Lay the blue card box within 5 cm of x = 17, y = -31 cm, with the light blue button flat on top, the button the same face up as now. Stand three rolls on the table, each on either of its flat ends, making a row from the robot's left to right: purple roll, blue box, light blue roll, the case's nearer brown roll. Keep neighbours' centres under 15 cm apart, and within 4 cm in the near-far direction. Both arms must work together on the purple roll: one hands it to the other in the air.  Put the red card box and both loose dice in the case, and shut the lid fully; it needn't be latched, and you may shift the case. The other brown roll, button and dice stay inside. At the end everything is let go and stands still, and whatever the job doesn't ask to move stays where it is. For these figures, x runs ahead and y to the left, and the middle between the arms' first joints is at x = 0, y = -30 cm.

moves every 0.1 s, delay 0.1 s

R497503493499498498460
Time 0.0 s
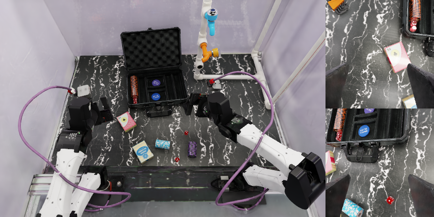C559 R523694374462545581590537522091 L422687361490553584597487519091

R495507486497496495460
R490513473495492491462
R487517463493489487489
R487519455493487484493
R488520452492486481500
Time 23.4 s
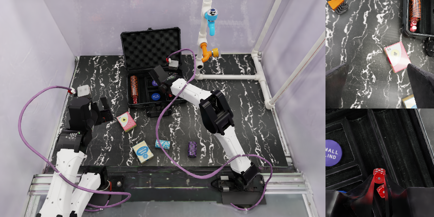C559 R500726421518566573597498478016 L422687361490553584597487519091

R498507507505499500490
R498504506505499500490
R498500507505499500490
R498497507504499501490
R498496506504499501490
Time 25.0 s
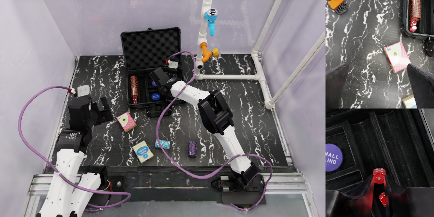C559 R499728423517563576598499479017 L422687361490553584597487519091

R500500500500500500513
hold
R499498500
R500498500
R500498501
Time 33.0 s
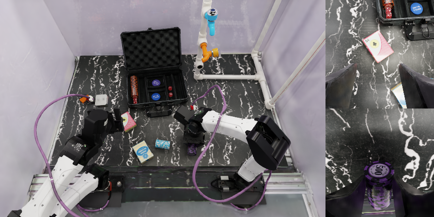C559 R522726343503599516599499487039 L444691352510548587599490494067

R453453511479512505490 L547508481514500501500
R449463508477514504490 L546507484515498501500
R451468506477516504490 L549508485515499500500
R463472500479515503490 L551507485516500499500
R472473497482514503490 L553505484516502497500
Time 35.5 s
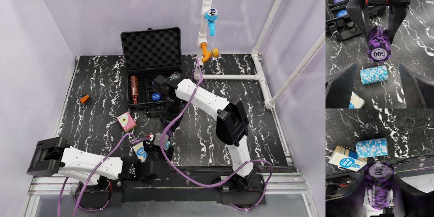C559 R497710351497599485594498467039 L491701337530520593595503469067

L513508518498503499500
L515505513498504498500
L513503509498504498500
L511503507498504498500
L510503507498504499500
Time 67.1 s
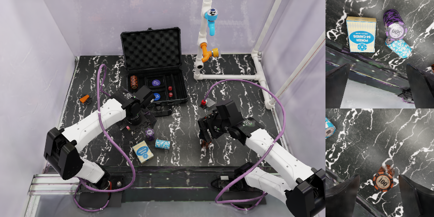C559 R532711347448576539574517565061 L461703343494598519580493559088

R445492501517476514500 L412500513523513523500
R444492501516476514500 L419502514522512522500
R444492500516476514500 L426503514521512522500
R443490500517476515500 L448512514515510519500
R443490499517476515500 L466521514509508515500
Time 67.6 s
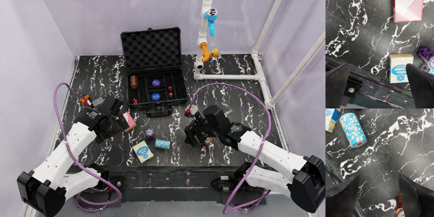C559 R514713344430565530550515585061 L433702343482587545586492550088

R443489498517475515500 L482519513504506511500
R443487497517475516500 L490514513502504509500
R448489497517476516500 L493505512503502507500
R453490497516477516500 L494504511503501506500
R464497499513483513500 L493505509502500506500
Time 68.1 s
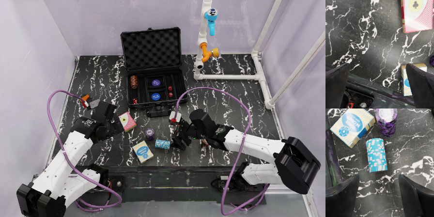C559 R496715341417553516524508597061 L430706344480585549590496544088

R474504500510488511500 L493505508501499506500
R483501500508493509500 L494505506501499505500
R488495501507495508500 L495504504500499503500
R490487502507496507500 L497502502
R491486502506497507500
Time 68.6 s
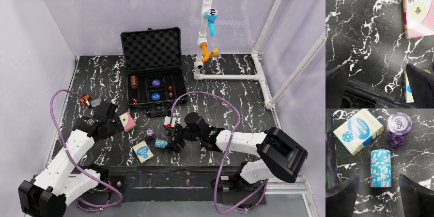C559 R492719341413548512517504599061 L428707346476584549590499544088

R493489501505497505500
R493490501504497505500
R495492500503497504500
R497494500502498503500
R499497500
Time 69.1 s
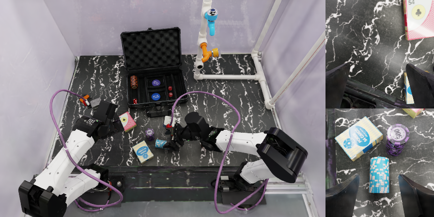C559 R490717341411544512514501599061 L428707347476583550590500545088

hold
hold
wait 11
R500509500
R501517500
R501524500500502500500
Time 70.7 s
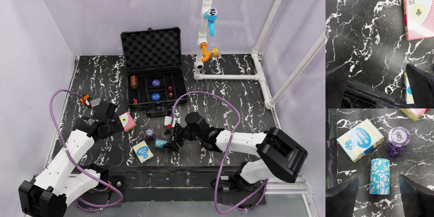C559 R490718340411544511513501599061 L428707347476583550590499545088

R499526502
R497520504
R495513507503503503500
R494506507503503503500
R495504507503503503500
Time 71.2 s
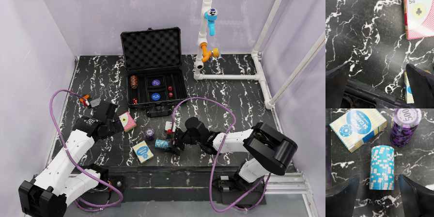C559 R491727340412546511514502599061 L428707346476584549590500544088

R495504506502502502500
R496507505501502502500
R497510503
R498510503
R498507503
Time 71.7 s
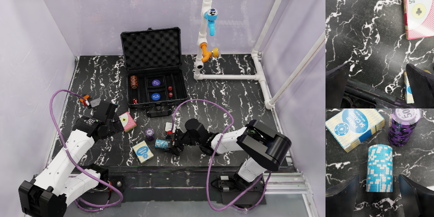C559 R491730340411545512514502599061 L428707346476584549590500544088

R497503504501503501500
R497501504
R497500504
R497501503
R497501502
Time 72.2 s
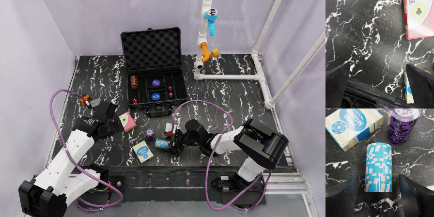C559 R491731341411544513515501599061 L428707346476584549590500544088

R497501502
R498501501
R499499502
R499499501
hold
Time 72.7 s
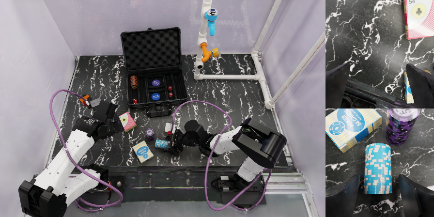C559 R490731341412544515517501599061 L428707346476584549590500544088

hold
hold
hold
R500500500500499500460
R500500500500499500460
R500500500500499500460
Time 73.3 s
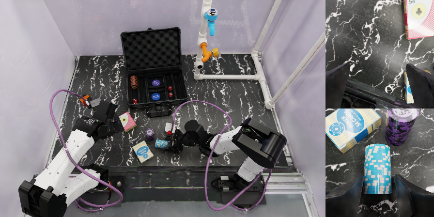C559 R490731341411544514517501599039 L428707346476584549590500544088

R500500500500500500461
R500500500500500500461
R500500500500500500461
R496494503
R493488505
R492475505500500498490
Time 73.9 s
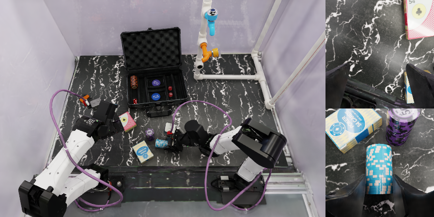C559 R490731341412544514517501599040 L428707346476584549590500544088

R491462505500500496490
R499449504501499492490
R504440503502498489490
R509454501504494484490
R514475498505490478490
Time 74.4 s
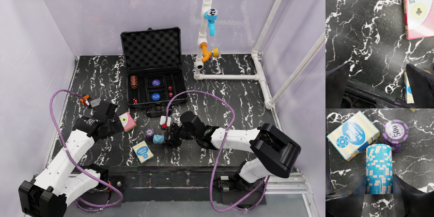C559 R488715344416552513516500599040 L428707346476584549590500544088

R519496494506488473490
R522505491506486471490
R522505492507485472490
R521502495508484473490
R521499497509484474490
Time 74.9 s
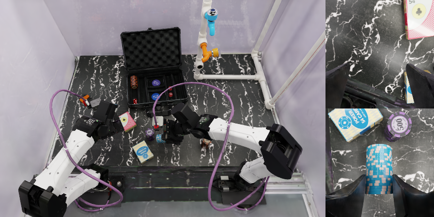C559 R493715342435576506500492600040 L428707346476584549590500544088

R522498498509484474490
R524498497509484474490
R526499497509485474490
R527498498509485473490
R528498498509485473490
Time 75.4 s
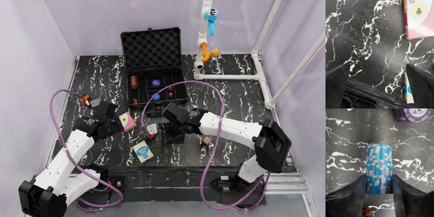C559 R499717341459591504479486597040 L428707346476584549590500544088

R528497499509485473490
R530496499509485473490
R532496499508485472490
R532495499508485471490
R533494499508485471490
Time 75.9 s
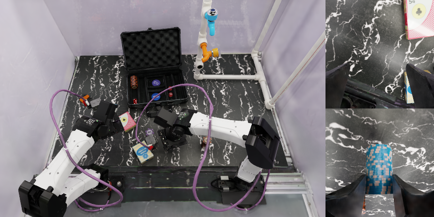C559 R505718341485599508458487590040 L428707346476584549590500544088

R533493500509485470490
R533493500509485470490
R533492501509485469490
R531493502509485470490
R530493503509486471490
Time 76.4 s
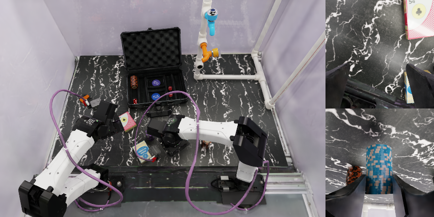C559 R511721340511598516441494580040 L428707346476584549590499544088

R526493504509490476490
R523493504508493481490
R521493505507496485490
R520494504506497486490
R521496503506498486490
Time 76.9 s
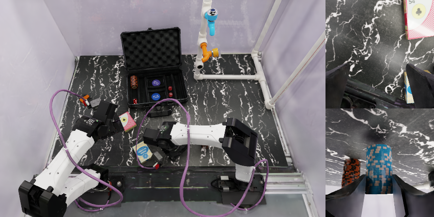C559 R513723340522595523434497575040 L428707346476584549590499544088

R520496502505498487490
R520493502505499489490
R520491502504499490490
R520491502504500490490
R519491501503499491490
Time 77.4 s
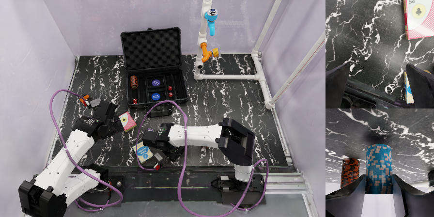C559 R513724340525594525433498575040 L428707346476584549590499544088

R519491501503499491490
R518492501503499491490
R516492500502500492490
R512492499501500494490
R509494498500500496490
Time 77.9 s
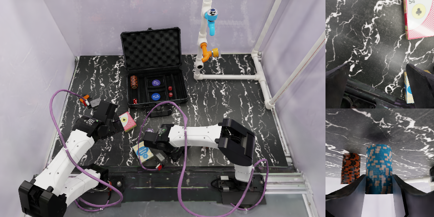C559 R516723341530591528433499574040 L428707346476584549590499544088

R505496498
R502498499
hold
hold
hold
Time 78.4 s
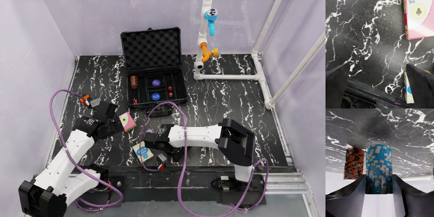C559 R518722341533590528433502574040 L428707346476584549590499544088

R499505500
R499509500
R498512500
R495510501
R493511502500500503490
R493512502500500503490
R494515501
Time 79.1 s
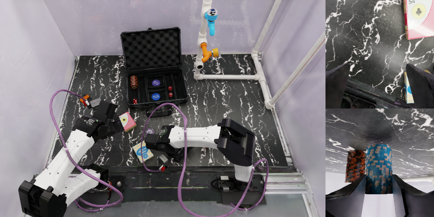C559 R519724340534590528433502574040 L428707346476584549590499544088

R494516501
R494516501
R493514502
R494512501
R495511501
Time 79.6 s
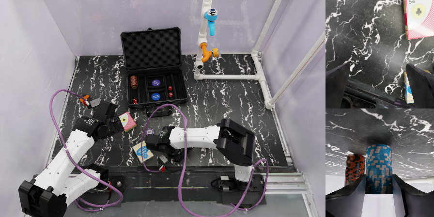C559 R519726340532590528433501574040 L428707346476584549590499544088

R496511501
R496511501
R496511501
R496509501
R497506500
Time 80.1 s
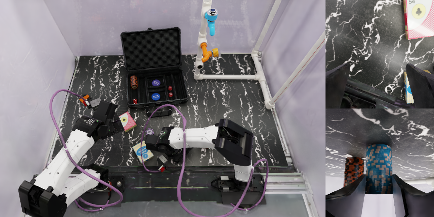C559 R518727341533590528433501574040 L428707346476584549590499544088

R497505500
R497505500
R498504500
R498504499
R498504499
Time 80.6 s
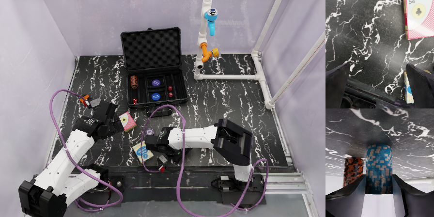C559 R518727341533590529433501574039 L428707346476584549590499544088

R498504498
R498504499499501501519
R498504499499500501519
R498504499499501501518
R498501498
R500499498
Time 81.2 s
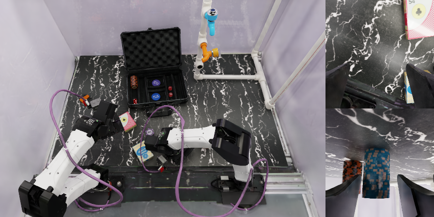C559 R518729341532590529433500574057 L428707346476584549590499544088

R500499498
R500499498
R500491498496500503500
R500482498494500506500
R500467498490500511500
R501452500487500515500
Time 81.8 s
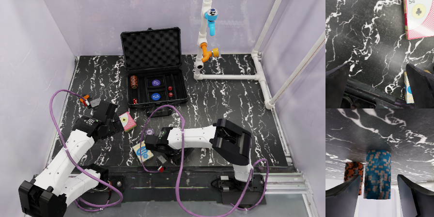C559 R518728340530592525433502575057 L428707346476584549590499544088

R505451501488504516500
R509457501489508514500
R516473499492514509500
R520483499494519505500
R521488500496523505500 L510501496
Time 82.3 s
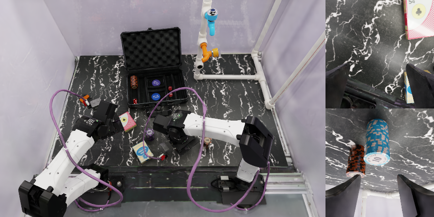C559 R521715342517598512444499583057 L428707346476584549590499544088

R522488502498526506500 L520502493499499500500
R523487503499528506500 L536504486498497500500
R525488502500529506500 L546506482497494500500
R525490501499529505500 L553508477497490501500
R526492500499529505500 L556509474498487501500
